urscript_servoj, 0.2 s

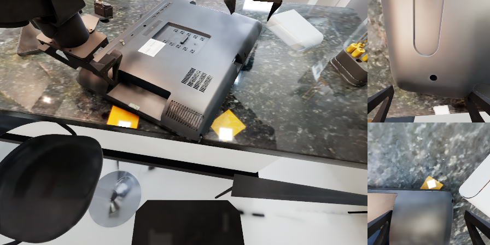R joints -95 12 109 -52 -112 -63 66, 745 -174 45, 16 -20 -97, -42 -90 12, 100. L joints 107 -48 -115 119 101 44 -70, 501 230 43, 8 7 -99, -41 -91 -10, 100. Torso joints 44. Base. Camera 218 24 308, 50 0 -87, 0 -100 0
servoj([-1.6657, 0.2033, 1.9047, -0.9073, -1.9488, -1.0994, 1.1589]) # right
rq_move(0) # right
servoj([1.8591, -0.8403, -2.0128, 2.0792, 1.7688, 0.7618, -1.2247]) # left
rq_move(0) # left
set_torso([0.044])
set_base([0.000, 0.000, 0.0000])

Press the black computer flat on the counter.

servoj([-1.6620, 0.2045, 1.9042, -0.9008, -1.9495, -1.0961, 1.1589]) # right
rq_move(3) # right
servoj([1.8563, -0.8385, -2.0107, 2.0853, 1.7701, 0.7653, -1.2208]) # left
rq_move(2) # left
set_base([0.000, 0.000, 0.0005])
